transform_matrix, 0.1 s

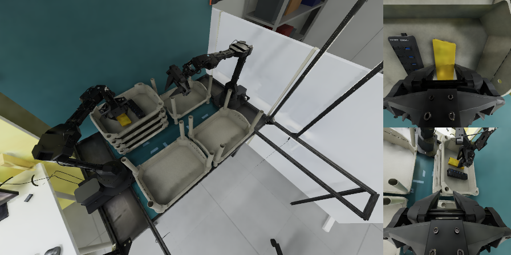R 75 0 344, 30 69 -66, 89 5 46, 36. L 227 263 198, 1 -3 -100, -4 100 -3, 57. Camera -451 275 867, 43 -36 -83, -63 -77 0
right matrix: -0.350 0.888 0.297 0.075 0.720 0.053 0.692 0.000 0.599 0.456 -0.659 0.344; gripper: 0.036
left matrix: -0.999 -0.044 0.013 0.227 -0.045 0.999 -0.028 0.263 -0.011 -0.028 -1.000 0.198; gripper: 0.057

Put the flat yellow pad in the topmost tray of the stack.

right matrix: -0.351 0.889 0.295 0.075 0.720 0.055 0.692 0.000 0.599 0.455 -0.659 0.344
left matrix: -0.998 -0.054 0.011 0.228 -0.055 0.998 -0.031 0.263 -0.009 -0.031 -0.999 0.195; gripper: 0.015
